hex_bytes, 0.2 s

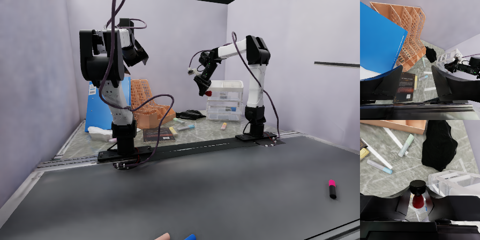R 138 109 1145, -44 83 34, 35 -19 92, 41. L -221 -39 937, -14 29 95, 81 -52 28, 87. Camera 307, 0 24 97, 100 0 0

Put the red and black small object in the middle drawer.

6608F472E7D780B781B39800800800800800800000
